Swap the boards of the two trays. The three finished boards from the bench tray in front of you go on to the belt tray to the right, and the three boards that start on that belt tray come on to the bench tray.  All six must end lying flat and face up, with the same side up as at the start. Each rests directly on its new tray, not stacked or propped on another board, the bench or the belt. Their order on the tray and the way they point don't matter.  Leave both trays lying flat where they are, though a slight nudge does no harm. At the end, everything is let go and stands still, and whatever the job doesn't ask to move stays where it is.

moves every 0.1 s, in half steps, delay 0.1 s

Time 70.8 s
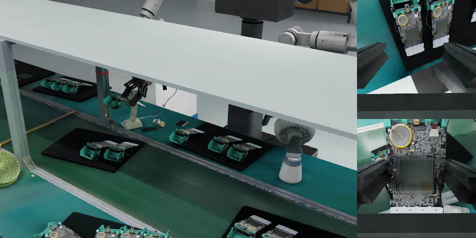C525 R448688685444569455441504580065e458647785 L580691652480596517443474578072e665604603

R595460546498496501490
R595464549500496500490
R597470549500494497490
R597474549500492497490
R601482547502492496490
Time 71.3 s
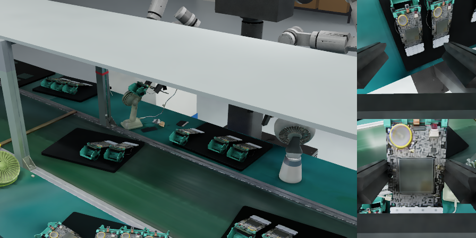C525 R473679698446569452437504578065e471650784 L580691652480596517443474578072e665604603

R605488546503492498490
R608500536505490496490
R610512530505490496490
R607528512506488495490
R606540498506486495490
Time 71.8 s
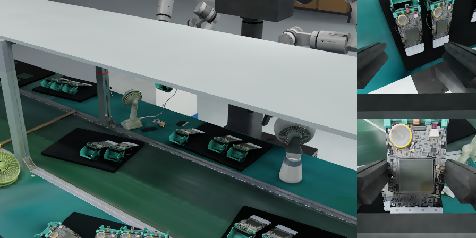C525 R501679707452572450430503572065e487652784 L580691652480596517443474578072e665604603

R595552476506486495490
R585560460506486495490e532490479
R573564447505488496490e523486470
R567566439505488496490
R559570435505488496490
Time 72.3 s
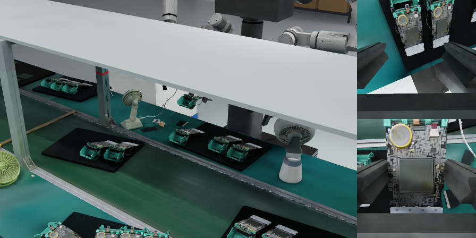C525 R523695698461577450423502563065e498650780 L580691652480596517443474578072e665604603

R554572432504488499490
R545576433504490499490
R539578438503490498490
R519570456502494499490
R505562471
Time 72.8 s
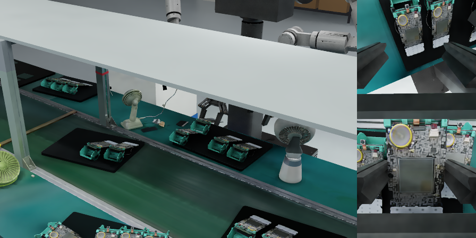C525 R534715682467580449417501556065e505646774 L580691652480596517443474578072e665604603

R500546483
R496534491
R495524494
R498518494
R496510498500498500514
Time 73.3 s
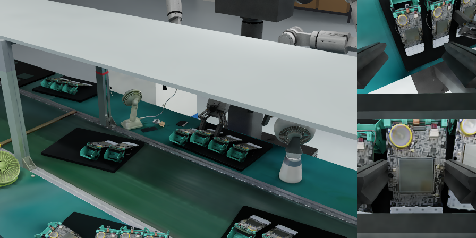C525 R534725678467580449417501556065e507645773 L580691652480596517443474578072e665604603

R492504503500498500510
R495502504500500500509
hold
hold
hold
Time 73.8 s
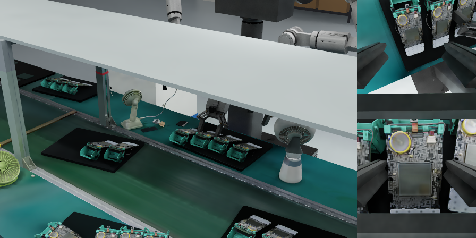C525 R533726678468580449416501555073e506646773 L580691652480596517443474578072e665604603

R503472508
R506446515
R490434523501504502500
R468430527501508504500
R435442527498512507500
R409456529497514510500
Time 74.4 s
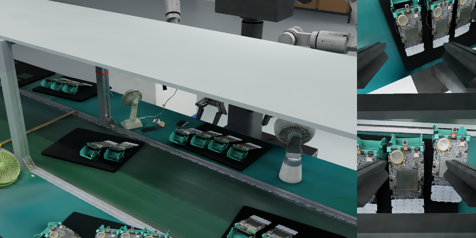C525 R529711683464579450418500558073e502647773 L580691652480596517443474578072e665604603

R418484522500512507500
R439506509501510504500e464502499
R466522501e478500497
R484528495
R494524495
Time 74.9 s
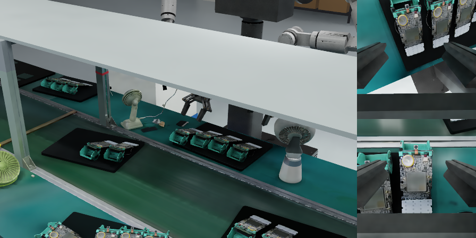C525 R514710686456577453424496564073e494648775 L580691652480596517443474578072e665604603

R495518496
R499510498
hold
hold
hold
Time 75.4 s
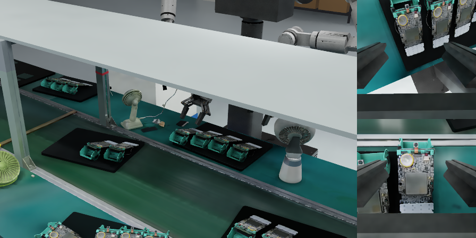C525 R513713685456577453424496564073e494648775 L580691652480596517443474578072e665604603

R496520498498498501500
R492542496
R488548494
R490544493500498500500
R492534493
R494526495
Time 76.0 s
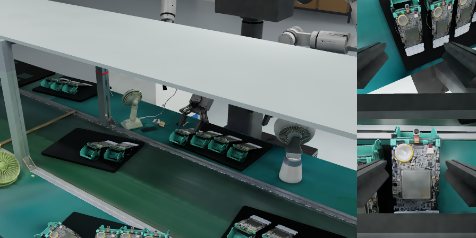C525 R511723684457576452423496563073e493649777 L580691652480596517443474578072e665604603

R495518496
R496514498e510504510
R499508498500500500482e512504509
R500502500500500500482
R500500500501500502486
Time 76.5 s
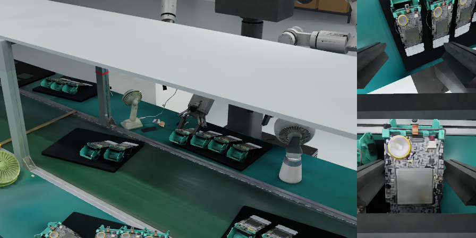C525 R510727683457576452423496563067e494650778 L580691652480596517443474578072e665604603

R500500500501500502491
R500500500500500500491
R500500500500500500491
R497496502
R494494505
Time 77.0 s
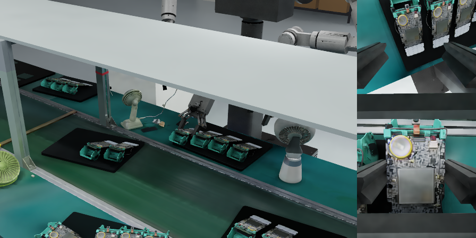C525 R510726683456576452423496563065e495650778 L580691652480596517443474578072e665604603

R498480507
R504466509
R510456510
R508450511
R505470506
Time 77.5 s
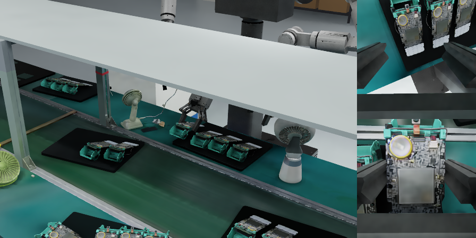C525 R511719685456576452422495563065e493650778 L580691652480596517443474578072e665604603

R501492502
hold
hold
R503474508
R508450517
R509430541496504501490
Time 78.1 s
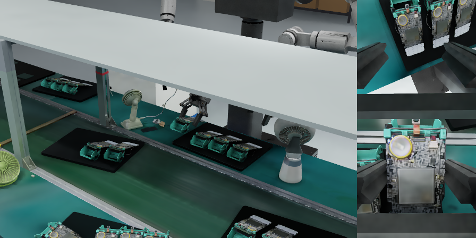C525 R511713688456576452423495563065e493650779 L580691652480596517443474578072e665604603

R507420562494508499490
R497420572494510499490
R490420573493510500490
R468424564493512500490
R449428551493514500490
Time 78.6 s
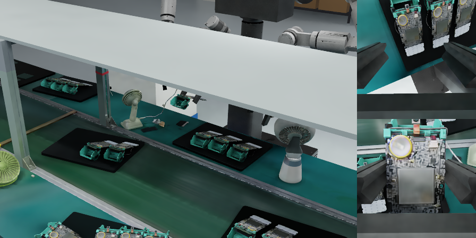C525 R511692704453574452428499569065e492652783 L580691652480596517443474578072e665604603

R421442522493512500490
R404456495494510502490e431492485
R395474474495510504490e423488481
R397486463496508501490
R399500456
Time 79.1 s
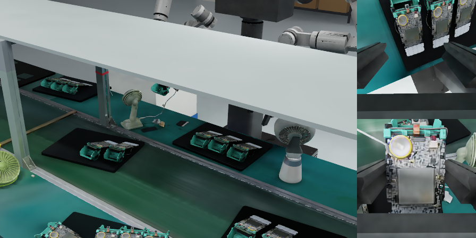C525 R488681705447571453435502576065e479651782 L580691652480596517443474578072e665604603

R400506450498504501490
R402514446
R406520446
R407526447
R407530447501500502490
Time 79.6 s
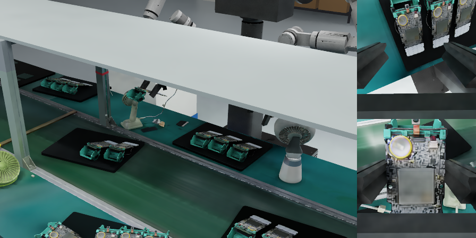C525 R463684692446570453436503577065e462647783 L580691652480596517443474578072e665604603

R406536448503500500490
R409538449503498500490
R409540456504498499490
R408544462504498499490
R405548467504496499490
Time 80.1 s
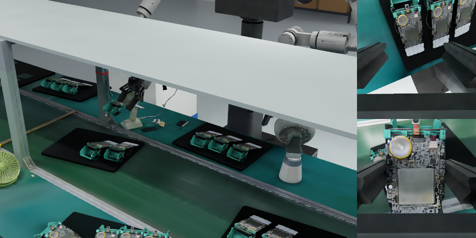C525 R440694679447571454435500576065e450643783 L580691652480596517443474578072e665604603

R404550472506494498490
R404552480506494498490
R407556483506494498490
R414562485506494498490
R422568486504496499490
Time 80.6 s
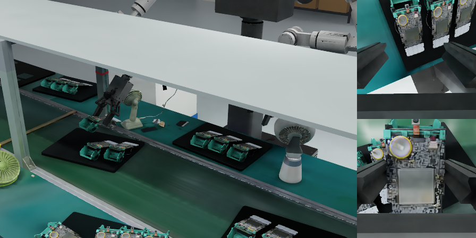C525 R415709672450575456431497572065e441638784 L580691652480596517443474578072e665604603

R450564487
R473558488
R490544487
R494534492
R497522492
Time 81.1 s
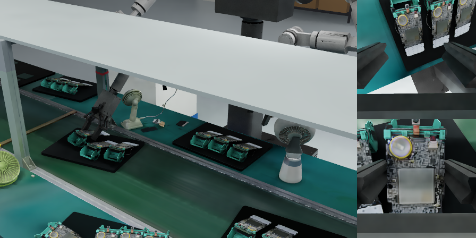C525 R404723670451575457430496572065e441637781 L580691652480596517443474578072e665604603

R498516494
R496508501502498499514
R495504506502498499510
R495500504500500500509
hold
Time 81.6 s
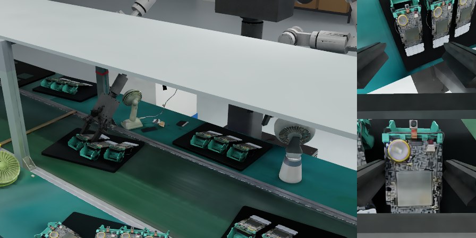C525 R403726669452576457430496571071e442637781 L580691652480596517443474578072e665604603

hold
hold
R509474506
R518450511
R542434516
R566426521498498501500
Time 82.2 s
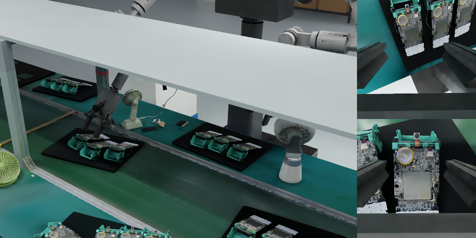C525 R407719671451576456429495571073e440637783 L580691652480596517443474578072e665604603

R580432522
R587442525497496500500
R592446523499494498500
R593450527
R595450529500496497500
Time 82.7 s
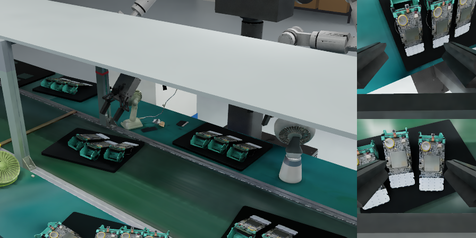C525 R429702677453575454427496568073e441639787 L580691652480596517443474578072e665604603

R596452530500494497500
R593456537500494497500
R592458546502494496500
R589466555502496496500
R587470559502496496500
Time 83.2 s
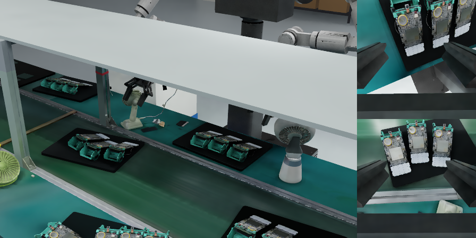C525 R453690687457577452424498565073e447643787 L580691652480596517443474578072e665604603

R585476566502494493500
R582480571504494492500
R565488563504496495500e534520519
R553492550502496496500e532518519
R528496527
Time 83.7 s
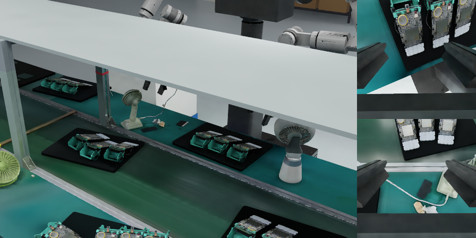C525 R473685704463580452421500561073e455647790 L580691652480596517443474578072e665604603

R508500507
hold
hold
hold
hold
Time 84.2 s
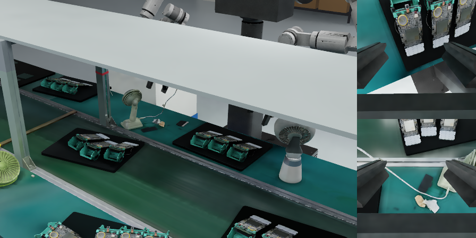C525 R476685706464580452420501561073e456648791 L580691652480596517443474578072e665604603

hold
hold
hold
hold
hold
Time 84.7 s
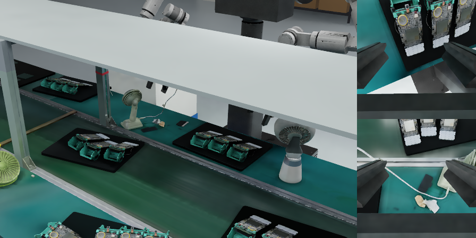C525 R476685706464580452420501561073e456648791 L580691652480596517443474578072e665604603

hold
hold
hold
hold
hold
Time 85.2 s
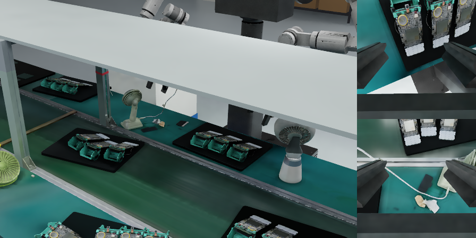C525 R476685706464580452420501561073e456648791 L580691652480596517443474578072e665604603

done
